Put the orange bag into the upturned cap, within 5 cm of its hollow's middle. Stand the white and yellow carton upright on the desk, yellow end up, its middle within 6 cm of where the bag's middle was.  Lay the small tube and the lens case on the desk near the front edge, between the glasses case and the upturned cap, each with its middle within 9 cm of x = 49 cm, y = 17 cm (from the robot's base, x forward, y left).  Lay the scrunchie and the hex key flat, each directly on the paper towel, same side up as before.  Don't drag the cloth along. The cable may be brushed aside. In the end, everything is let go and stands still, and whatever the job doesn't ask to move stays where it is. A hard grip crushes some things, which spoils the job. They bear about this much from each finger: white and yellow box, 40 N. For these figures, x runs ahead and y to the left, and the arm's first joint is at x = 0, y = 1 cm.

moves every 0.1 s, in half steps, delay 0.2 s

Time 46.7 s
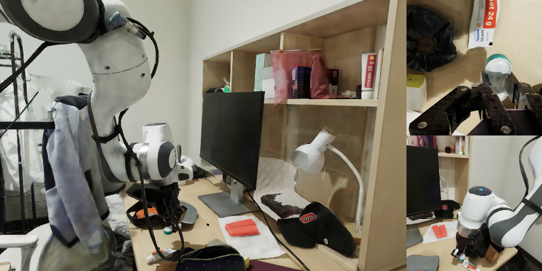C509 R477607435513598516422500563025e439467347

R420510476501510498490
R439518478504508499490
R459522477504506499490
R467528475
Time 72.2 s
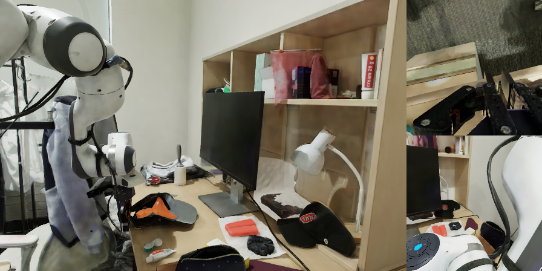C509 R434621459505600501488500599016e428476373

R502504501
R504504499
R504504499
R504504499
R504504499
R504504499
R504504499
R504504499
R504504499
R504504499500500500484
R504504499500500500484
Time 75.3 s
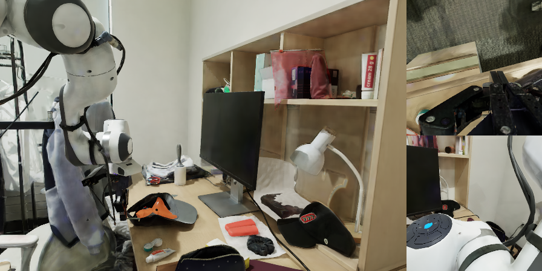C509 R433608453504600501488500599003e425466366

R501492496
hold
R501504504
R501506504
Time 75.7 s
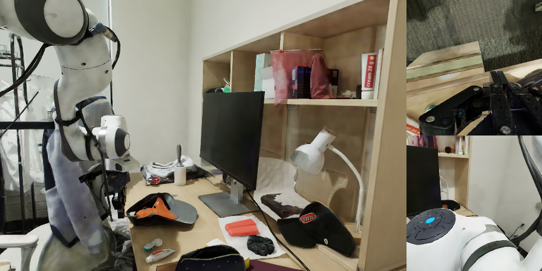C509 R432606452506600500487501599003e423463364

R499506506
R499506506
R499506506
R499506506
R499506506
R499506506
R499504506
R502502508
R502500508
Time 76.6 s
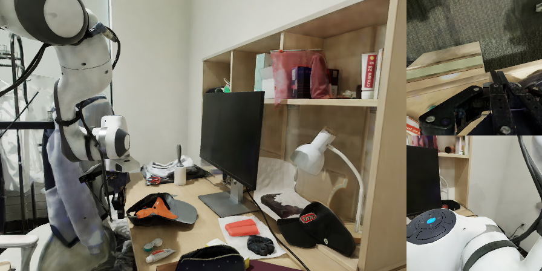C509 R432606451505600500487501599003e423463364

R501500506
hold
hold
hold
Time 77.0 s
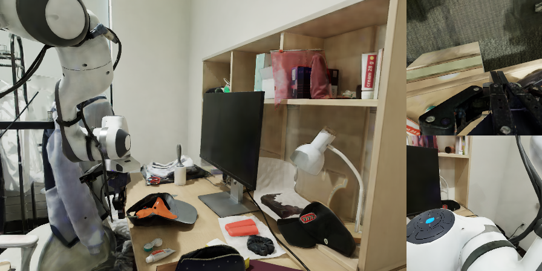C509 R432606452505600500488500599003e424464364

hold
R520486497500508500497
R542472494500518500497
R571470489500528500497
R590472480500534498497
R599474476498536499497
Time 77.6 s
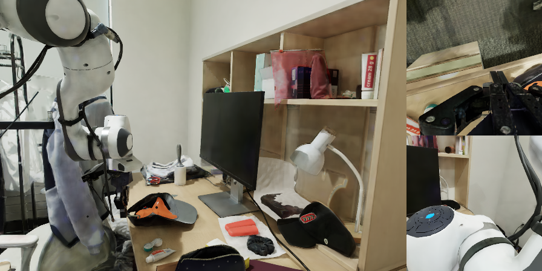C509 R437605453504600501493499600003e425464363

R570480477497528497497
R569486477497530497497
R571492479495532497497
R583496478496538499497
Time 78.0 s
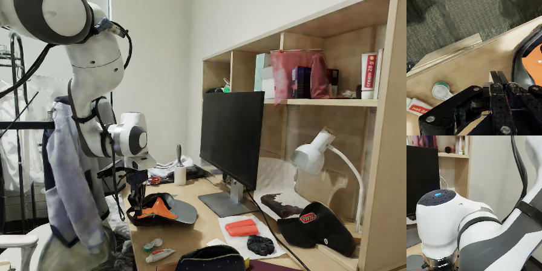C509 R450603451504600501506498600003e427464361

R569496481496532499497
R574500484498532499497
R578504483498536499497
R586506483498540500497
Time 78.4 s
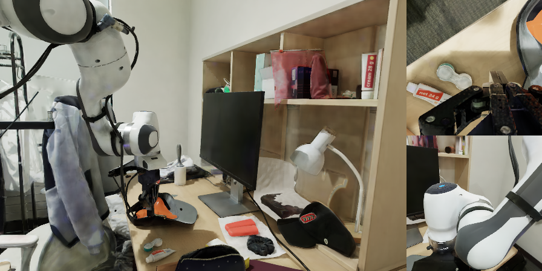C509 R461602448505600500520499598003e429465360

R569506487498532500497
R573506488496532501497
R577506487496534501497
R587504487496538501497
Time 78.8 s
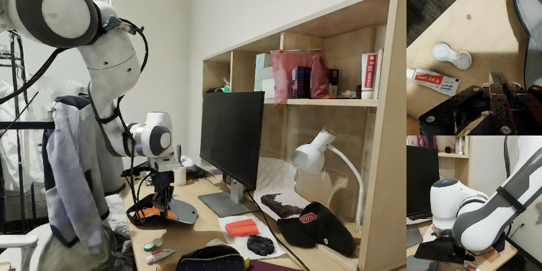C509 R473603446505600500533499594003e432467359

R571504489498532500497
R574506490498534500497
R578506489498536500497
R587506487498540500497
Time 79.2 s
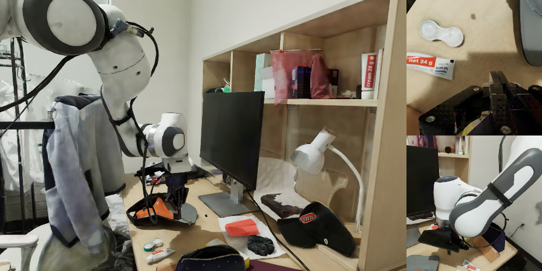C509 R484603444505600499546499589003e436470359

R572504491498532500497
R576504490498532500497
R580504489498536500497
R590504488496540501497
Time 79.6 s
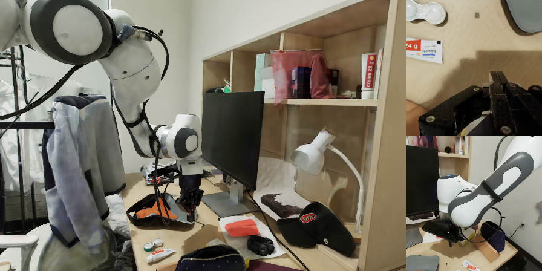C509 R496604442504600498558499581003e439474360

R572504491496532501497
R577504494498532500497
R581506493498536500497
R592504490498540500497
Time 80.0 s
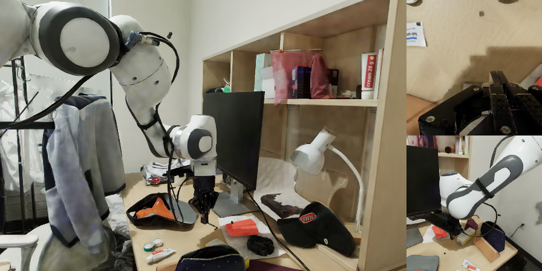C509 R507604440504600497569499572003e443479360

R574504492498532500497
R577514494498534500497
R575524496498538500497
R571528497498536500497
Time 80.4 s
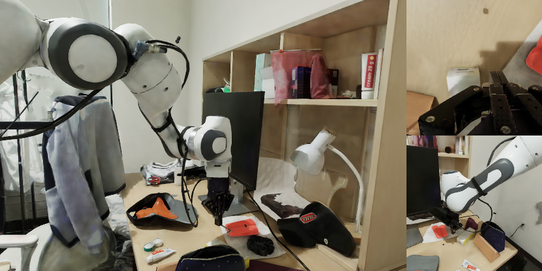C509 R519605438503600497579500562003e446485361

R557540498498526500497
R540546503498518500497
R526546506498512499497
R518536506498510499497
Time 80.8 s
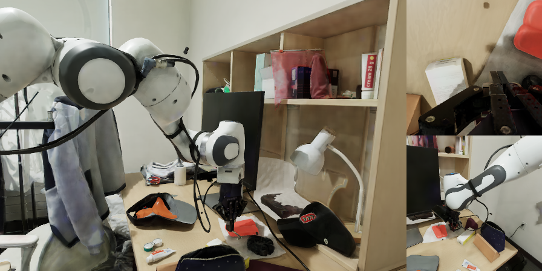C509 R527610437502600497585500553003e449493362

R514526507498510499497
R512520505497508497497
R512516505497508497497
R509514504497508497497
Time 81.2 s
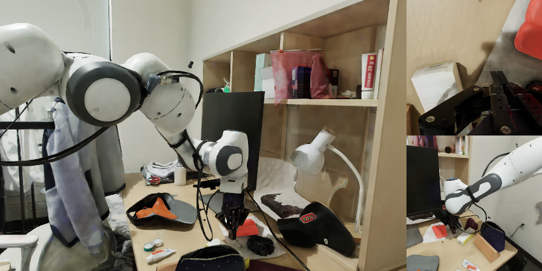C509 R528616437501600497586501551003e451499363

R509508504497508497497
R509508502497508497497
R509510502497508497497
R509508502497506495497
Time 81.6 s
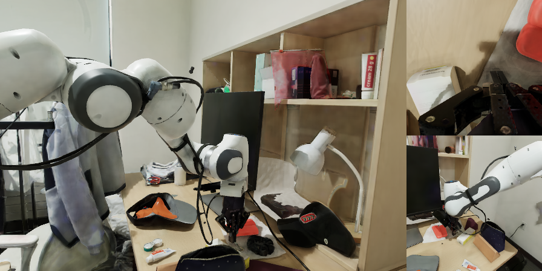C509 R528619437500600497586501551003e451501364

R509504502497506495497
R509500504499506494497
R511496503499506494497
R513496503499508494497
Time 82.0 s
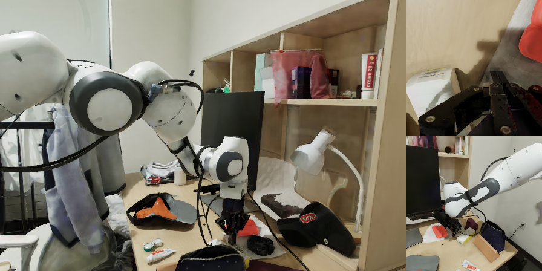C509 R528620437500600496586502551003e451502364

R513496503499508494497
R509496504499506496497
R505498503499504496514
R502500501500502498513
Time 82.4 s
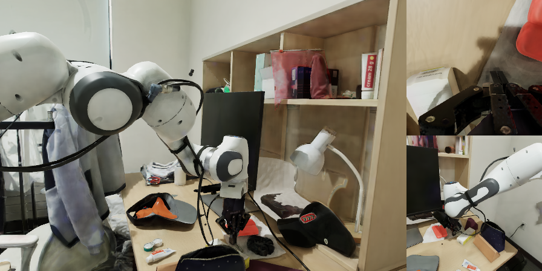C509 R529619437502600496587501549003e451502365

R502502500500500500511
hold
hold
hold
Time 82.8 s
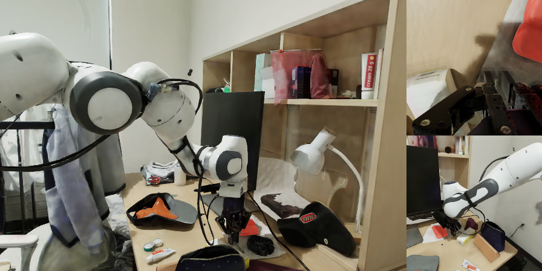C509 R529619438503600495587500548015e451502365

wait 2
R498478500
R498456500
R497422497500500500540
R491394488500500502540
R483392465509492512540
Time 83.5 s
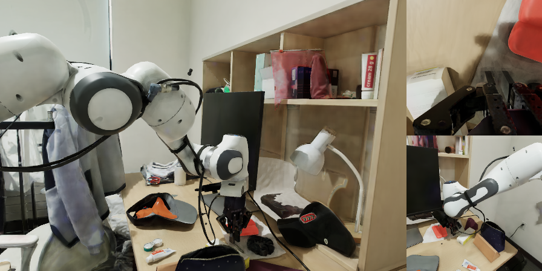C509 R531617439504600496588498548018e451500364

R473400439518486522535
R468426409526480529525
R467446389530476532516
R463472390532474531506
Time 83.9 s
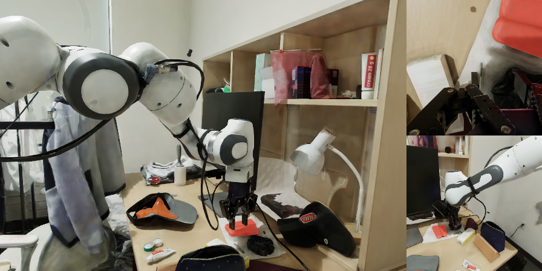C509 R533604436499600505586498551057e452493358

R460488403531474527500
R457496434526478521500
R456500453520482516500
R457502469517484512500
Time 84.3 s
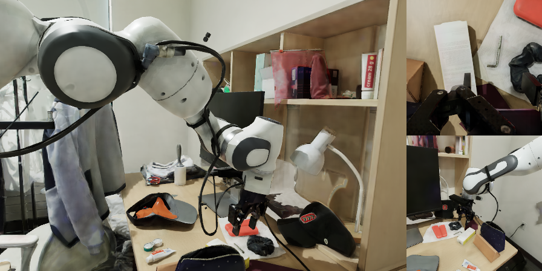C509 R534602419485597519581501558063e456488343

R461502476515484511500
R468502479515486511500
R473502482513488509500
R473502484513490509500
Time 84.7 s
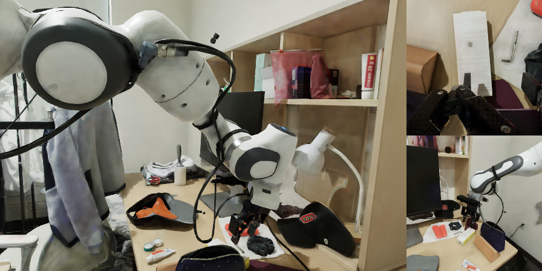C509 R532603415479595525578501562063e457488337

R473502484511490510500
R472500488509490510500
R472500488509490510500
R472498488509490510500
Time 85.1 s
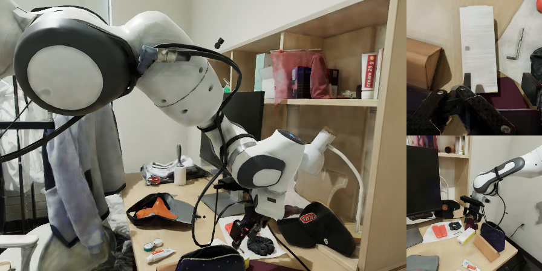C509 R532605412476593529577500564063e458489334

R476496494508490508500
R477492497506492507500
R478490501505494505500
R478488503503494505500
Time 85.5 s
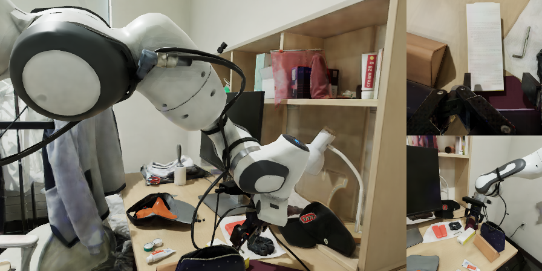C509 R531607410474592530576500565063e459490332

R478488503503494505500
R480490501503494505500
R483490498503494503500
R487494497
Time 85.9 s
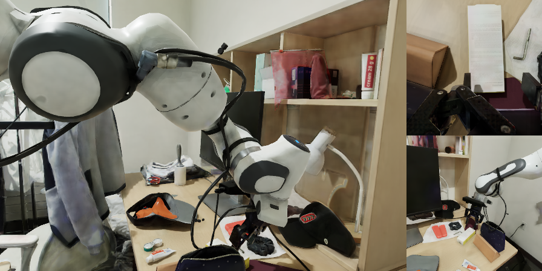C509 R530606411473591531575500566063e459490332

R491496496
R493498496
R495498497
R498496499
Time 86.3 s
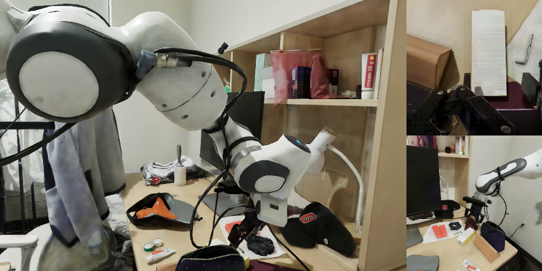C509 R529606410471590532574500568063e459490331

R498496499
R500496498
R500496498
hold
hold
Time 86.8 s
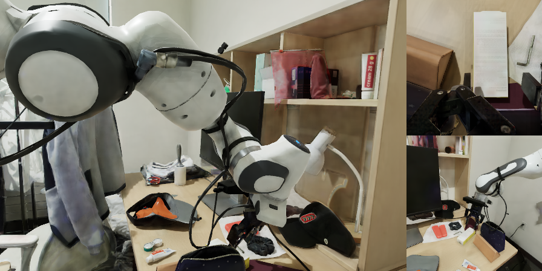C509 R528605410471590531573500568063e459490331

hold
hold
hold
hold
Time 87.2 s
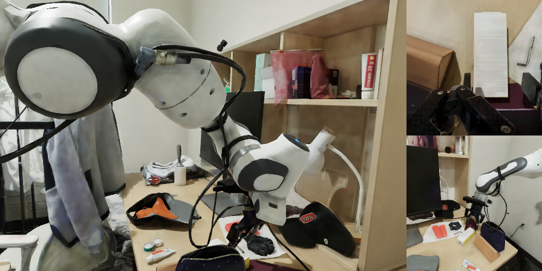C509 R528605410471590531573500568063e459490331

R493520512506502507500
R483538525513502511500
R475560533513500511500
R475576539513500509500
R480570538510500506500
R489558538508500500500
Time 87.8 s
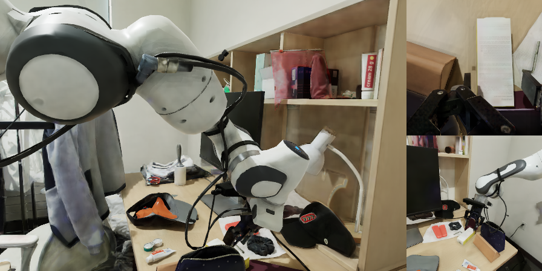C509 R524610412466588534574502568063e460492331

R500538533506500499500
R504524526
R508518523
R513514519
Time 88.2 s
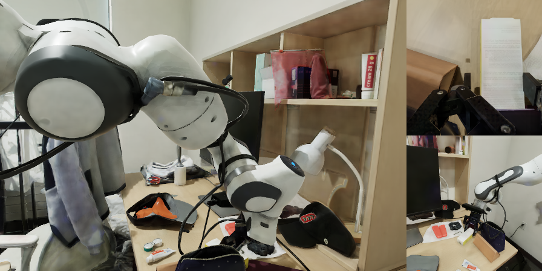C509 R521615414465587535574503568064e461495331

R513514519
R513514519
R513512518503500497472
R512510514503500497472
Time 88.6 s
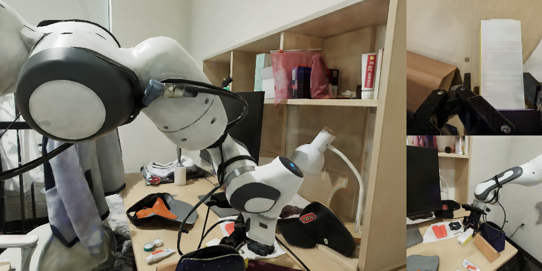C509 R521616415465587536574502568064e461496332

R508506508501500498475
R507504502502500500486
R502502500500500500490
R501502498500500500490
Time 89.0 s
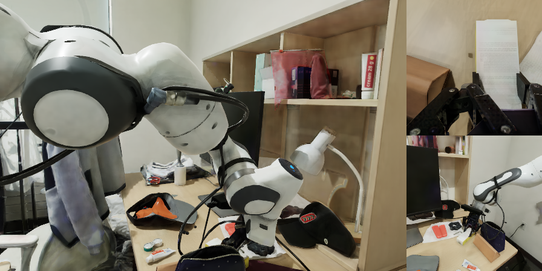C509 R522617417466586537574500567045e462498332

R499482496500500500490
R499462496
R494424501
R488388503
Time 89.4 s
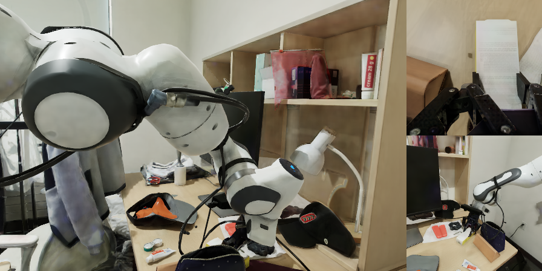C509 R523616417466586538574500567045e462497332

R467376510503492505490
R446378515509486512490
R426404524514482517490
R420432526517480519490
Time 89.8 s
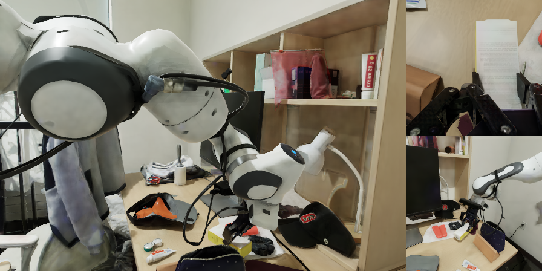C509 R523603422466585540572496569045e461494331

R423454523517480519490
R441470510512486514490
R449474510509488512490
R453476509509490512490
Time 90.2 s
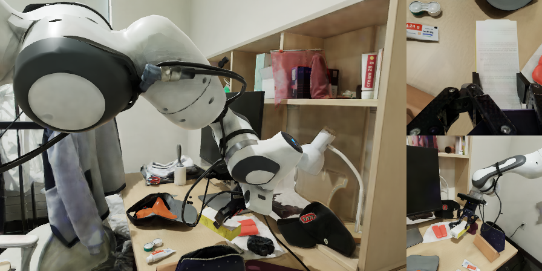C509 R516596428457579544566494575045e460492331

R453474509509490512490
R457474508509492512490
R463474507509492512490
R464476505509492510490
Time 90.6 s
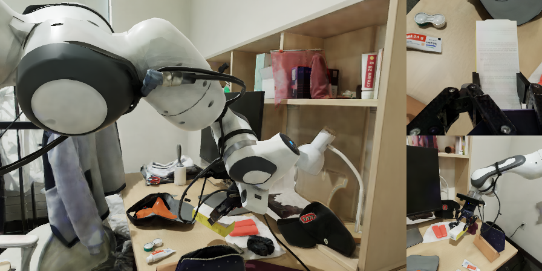C509 R512595431453576545563493578045e460493331

R466476504507492511490
R468476506507494511490
R470476505507494511490
R476476502506496509490
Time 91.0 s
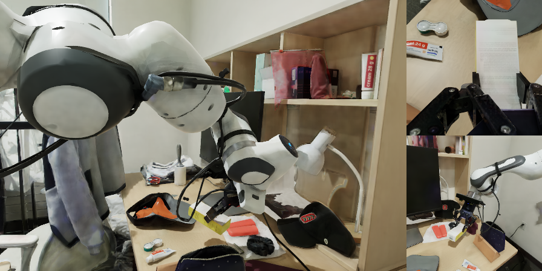C509 R509594432450574545560492579045e461493330

R481478498504496507490
R484480494502498508490
R484480494502498508490
R484480494502498508490
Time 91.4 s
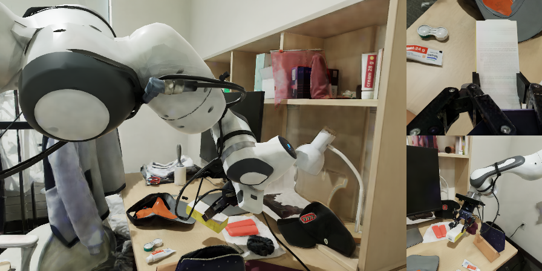C509 R508594433449573546559491580045e461494330

R484480494502498508490
R488482495
R493488496
R497492497
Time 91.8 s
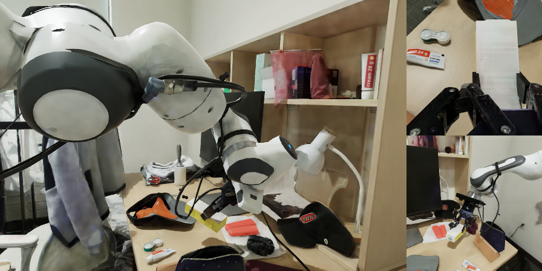C509 R506593433447571546559492580045e461494330

R497496497
hold
hold
hold
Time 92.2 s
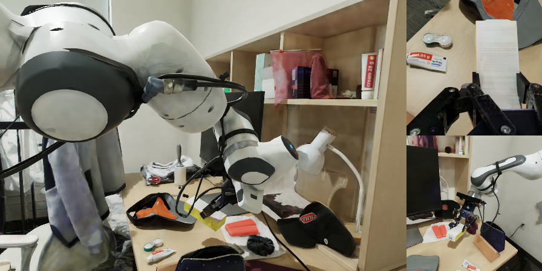C509 R506591433446570547559492580045e461493329

R500498498523466476490
R500500498549434455490
R499502496567410438490
R499508494576398432490
R499514496580392431490
R500516498584390430490
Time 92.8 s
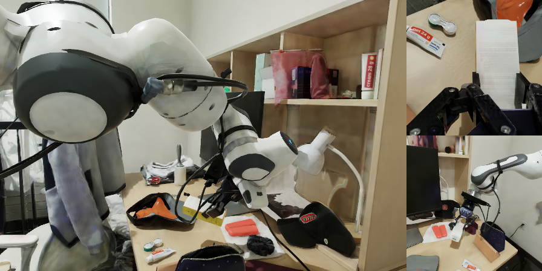C509 R506589433447571545518457588045e461494327

R500516502586390430490
R501514506586390430490
R501514506586390430490
R502512508588390429490
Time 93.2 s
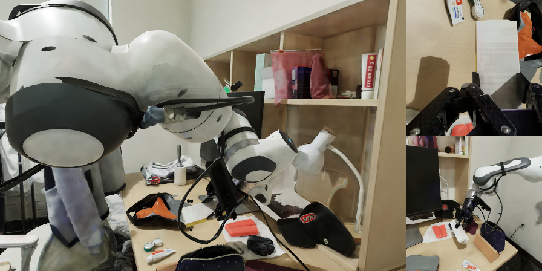C509 R506590432446572544452431554045e463499322

R504510507588390429490
R506510507588390429490
R506508509588390429490
R509508510588390429490
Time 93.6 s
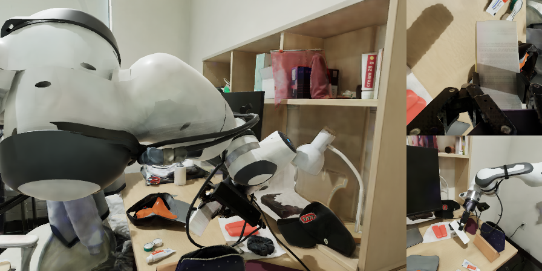C509 R505591432446572544417447485045e464506317

R491510523574418455490
R476514535559446481490
R459520545548462503490
R453524553544470512490e506572534
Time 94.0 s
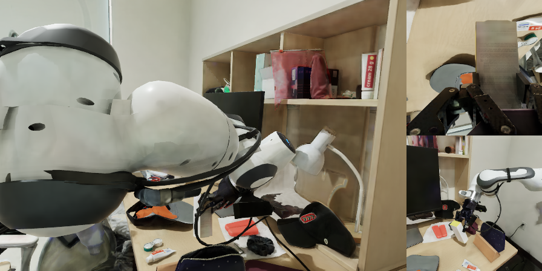C509 R503590432444571544426481436045e465512315

R451524559541472517490e504570549
R453522561539476517490
R469520551530482511490
R483528541521488509490e501532553
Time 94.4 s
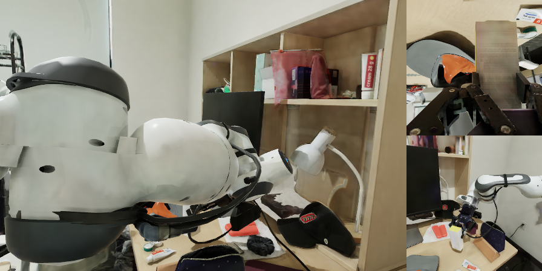C509 R493592438431556546441493419045e466521317

R493532531516492506490e499522548
R499536523513494503490
R504532517508498500490
R508530515
